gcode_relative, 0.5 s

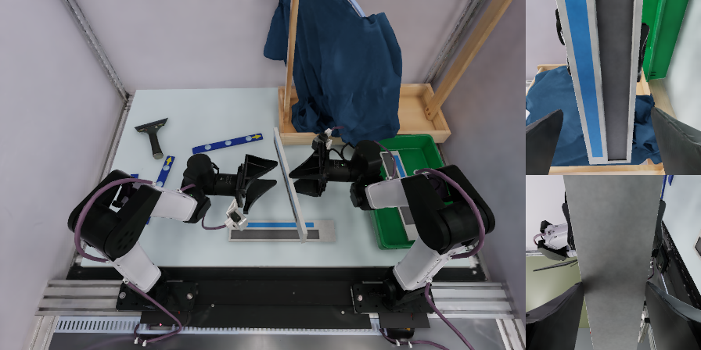R 257 -50 189, 8 100 -1, -2 -1 -100, 63. L 269 4 188, -8 -100 0, -2 0 -100, 87. Camera -126 11 858, 51 2 -86, 1 -100 -2

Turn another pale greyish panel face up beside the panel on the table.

T1 G91 G1 X0.0 Y0.0 Z0.0 A0.0 B0.0 C0.0 S22.2
T2 G91 G1 X-0.1 Y-0.5 Z0.3 A0.0 B0.0 C0.0 S88.0
